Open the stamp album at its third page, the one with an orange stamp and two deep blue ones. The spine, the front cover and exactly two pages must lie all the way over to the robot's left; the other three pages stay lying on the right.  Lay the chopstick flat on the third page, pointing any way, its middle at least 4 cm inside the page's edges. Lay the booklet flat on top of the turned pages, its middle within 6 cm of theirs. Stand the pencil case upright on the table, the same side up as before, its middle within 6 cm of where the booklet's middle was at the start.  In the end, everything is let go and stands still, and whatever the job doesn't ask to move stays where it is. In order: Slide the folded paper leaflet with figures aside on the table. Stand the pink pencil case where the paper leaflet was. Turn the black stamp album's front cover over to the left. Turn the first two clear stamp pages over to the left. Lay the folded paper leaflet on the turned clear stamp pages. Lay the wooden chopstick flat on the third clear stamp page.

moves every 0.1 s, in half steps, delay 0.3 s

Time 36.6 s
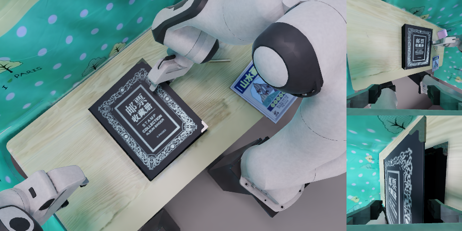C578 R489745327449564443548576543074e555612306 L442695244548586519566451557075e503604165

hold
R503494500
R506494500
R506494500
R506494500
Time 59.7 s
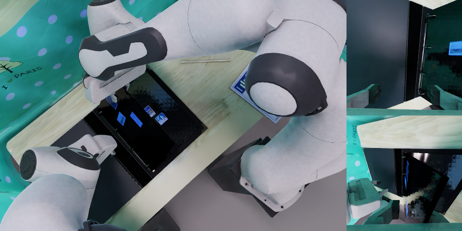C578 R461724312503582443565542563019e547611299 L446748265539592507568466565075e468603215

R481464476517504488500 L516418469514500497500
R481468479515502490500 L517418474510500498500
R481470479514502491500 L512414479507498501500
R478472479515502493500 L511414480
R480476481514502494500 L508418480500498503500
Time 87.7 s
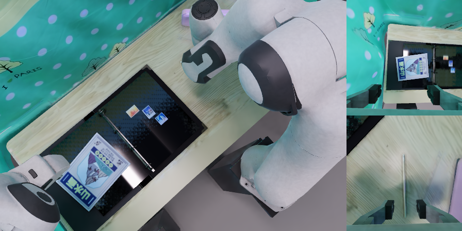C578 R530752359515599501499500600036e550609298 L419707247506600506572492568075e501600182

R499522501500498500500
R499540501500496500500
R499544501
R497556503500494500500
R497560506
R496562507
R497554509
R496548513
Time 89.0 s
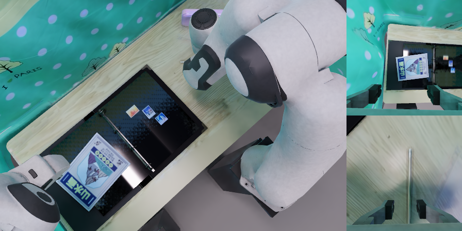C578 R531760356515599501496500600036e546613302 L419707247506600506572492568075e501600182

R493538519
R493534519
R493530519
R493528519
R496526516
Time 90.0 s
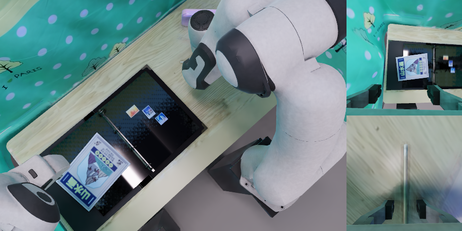C578 R530766359515599501496500600036e543617307 L419707247506600506572492568075e501600182

R499492496
R499492496
R499492496
R499492496
R499492496
R499492496
R499492496
R499492496500498500495
R499492496500498500495
R499492496
R500494497
R500494497
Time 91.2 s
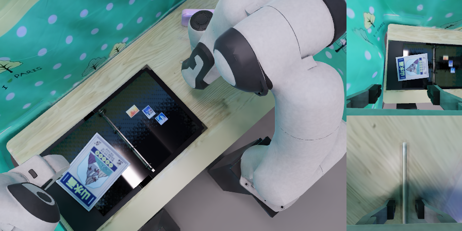C578 R530767359515599501496500600030e543618308 L419707247506600506572492568075e501600182

R500494497
R500494497
R500494497500500500495
R500494497500500500495
R500494497500500500494
R501494496
R501496496
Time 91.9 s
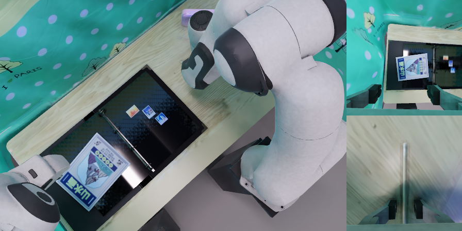C578 R530767359515599501495500600024e543618308 L419707247506600506572492568075e501600182

R503496494
R504498496
R504498496499500499495
R503498497501500499495
R504500499501500499496
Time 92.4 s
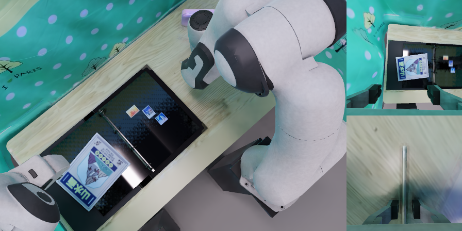C578 R530766359514599501495499600021e543618307 L419707247506600506572492568075e501600182

R503500500
hold
hold
hold
hold
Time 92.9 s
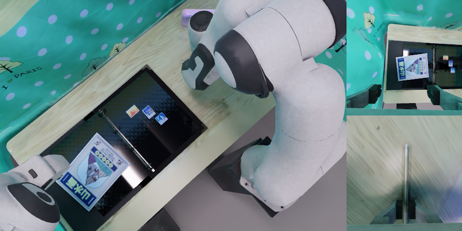C578 R530766358515599501495499600009e543618307 L419707247506600506572492568075e501600182

R499500501500502500496
hold
hold
hold
hold
R497472500500500500507
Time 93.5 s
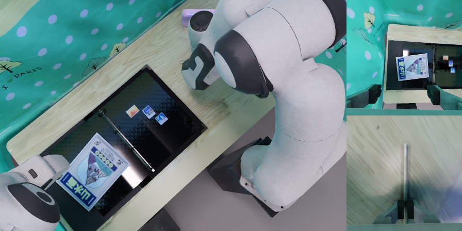C578 R530766358515599501495499600004e543617307 L419707247506600506572492568075e501600182

R497446500
R484432485
R471426467
R444442432
R422464405
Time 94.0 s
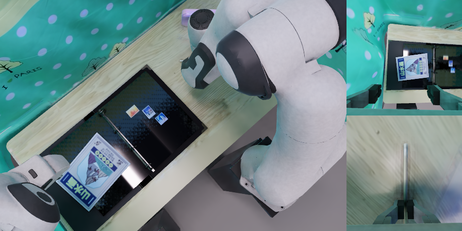C578 R530763359515599502496499600004e544616305 L419707247506600506572492568075e501600182

R408482388
R399494383
R398500384
R400500390
R402498394
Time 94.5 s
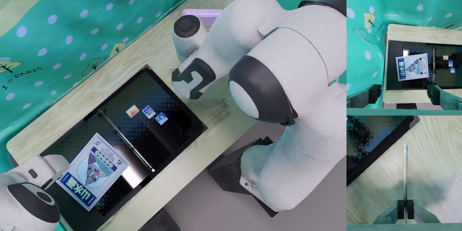C578 R516754346514599502496499600004e545609294 L419707247506600506572492568075e501600182

R401496396
R398494399
R394494400
R399502411
R407510421
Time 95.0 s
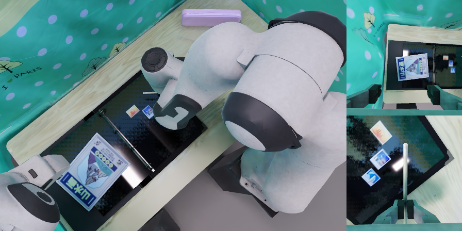C578 R498754326514599502495499600004e540609286 L419707247506600506572492568075e501600182

R434534450
R457556475
R479566496496502496500
R486568506
R485558507
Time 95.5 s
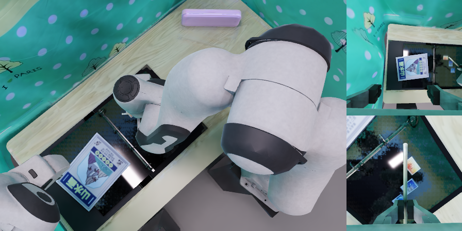C578 R480753307514599503494498600004e536609280 L419707247506600506572492568075e501600182

R483550509
R483540509
R483534509
R485528507
R485524507
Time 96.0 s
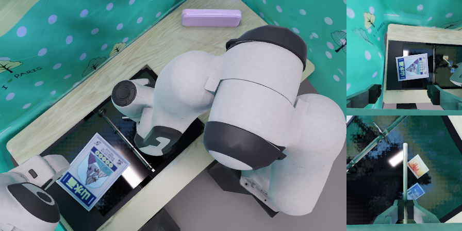C578 R480760306516599502494499600004e530613281 L419707247506600506572492568075e501600182

R487522507
R487522507
R487522507
R489522506
R492518506
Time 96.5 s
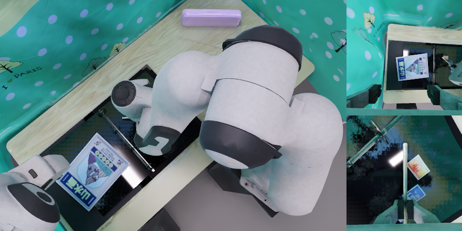C578 R480761306516599502494499600004e528614282 L419707247506600506572492568075e501600182

R494512503
R499504501
R500498500
hold
hold
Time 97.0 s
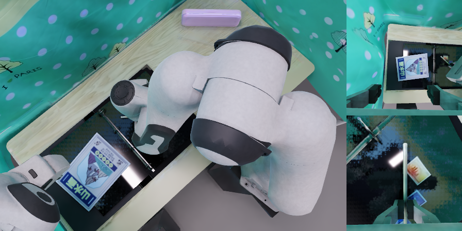C578 R478764307515599502496499600004e526616283 L419707247506600506572492568075e501600182

hold
hold
hold
hold
hold
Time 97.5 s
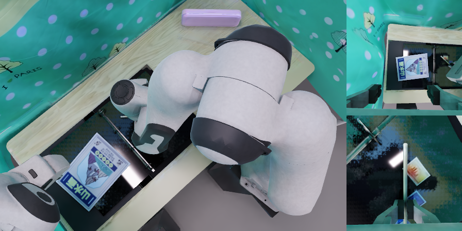C578 R478764308515599501496499600004e526616283 L419707247506600506572492568075e501600182

hold
R501498499500500500514
hold
hold
R501498499500502500494
R503498500500502500495
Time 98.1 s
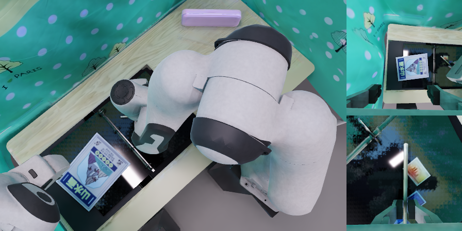C578 R478764308515599501495500600008e526616284 L419707247506600506572492568075e501600182

R503498500500502500496
hold
hold
hold
hold
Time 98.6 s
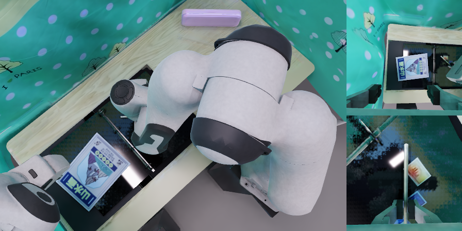C578 R478764307515599501495500600006e526616283 L419707247506600506572492568075e501600182

hold
R501498499500500500512
R501498499500500500512
R501498499500500500508
hold
hold
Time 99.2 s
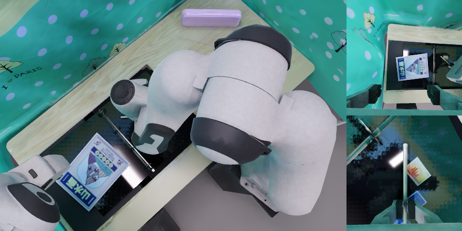C578 R478764307515599501495500600012e526616284 L419707247506600506572492568075e501600182

R499496501
R499496501501500501511
R499496501501500501511
R499496501501500501507
hold
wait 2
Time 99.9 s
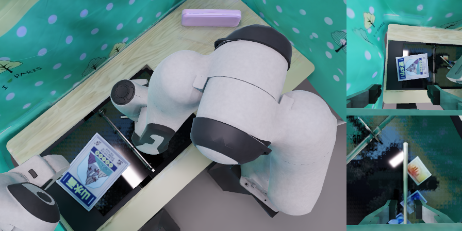C578 R478764307515599501495500600027e526616284 L419707247506600506572492568075e501600182

R501474499
R501450499
R511424505500506500500
R523404511501512499500
R544392523500526500508
R561390534501536501508
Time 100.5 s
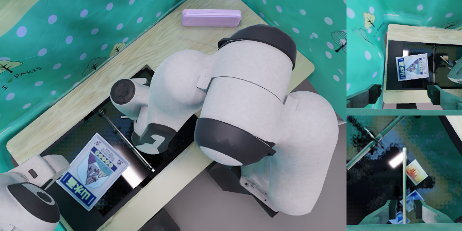C578 R477762307514599501495499600027e527615283 L419707247506600506572492568075e501600182

R577390544501546504510
R584392548501550504505
R586394549500552506509
R583394547500552506506
R581394545500552506509
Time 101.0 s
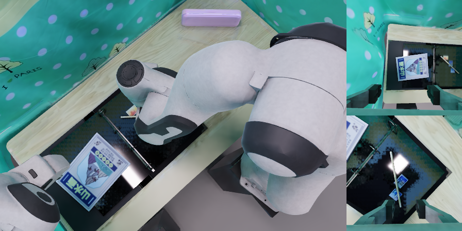C578 R485743314511599501514497599036e546604278 L419707247506600506572492568075e501600182

R580396544500554506506
R580396544500554506509
R579396545502552507507
R580396547502552507509
R580396547503552506506
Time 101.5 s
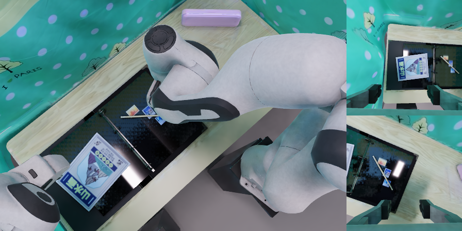C578 R499724325507600499546497589047e569599270 L419707247506600506572492568075e501600182

R570412540501544504507
R557428533501536501500
R537456519501522499500
R520478511500512497500
R509492506500504494500
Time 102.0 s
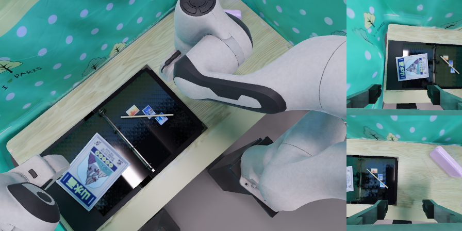C578 R513705334500600499572500569058e586599259 L419707247506600506572492568075e501600182

R506500503500502494500
R506500503498502493500
R506500503498500493500
R504500504
R500498506
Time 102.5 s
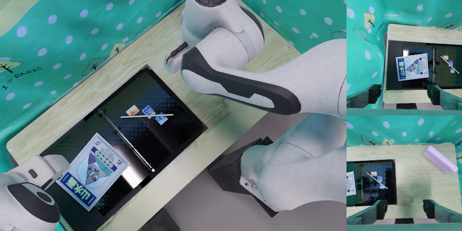C578 R515701336498600500577501564058e590600255 L419707247506600506572492568075e501600182

R497496506
R497496506
R496498504
R494500503
R496502501
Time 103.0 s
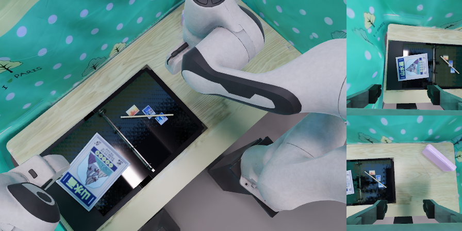C578 R517701336501600500577499564058e590600255 L419707247506600506572492568075e501600182

R496504501
R496504501
R497504500
R499504501
hold
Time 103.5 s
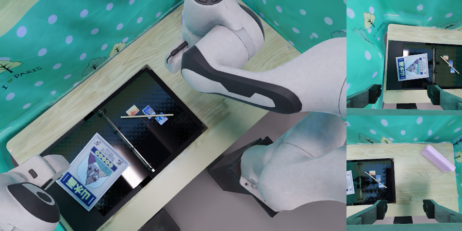C578 R516701336501600500577499564058e590600256 L419707247506600506572492568075e501600182

hold
hold
hold
hold
hold
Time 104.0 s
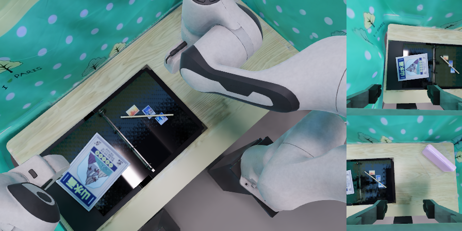C578 R516701336502600499577499564058e589600256 L419707247506600506572492568075e501600182

hold
hold
hold
hold
hold
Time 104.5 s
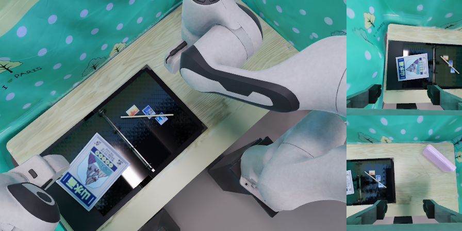C578 R516701336502600499577499564058e589600256 L419707247506600506572492568075e501600182

hold
hold
hold
hold
hold
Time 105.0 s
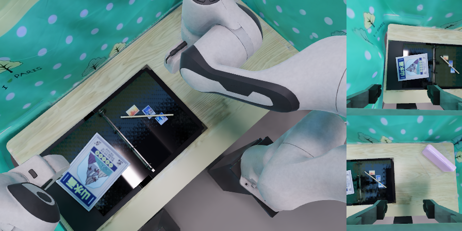C578 R516701336502600499577499564058e589600256 L419707247506600506572492568075e501600182

done
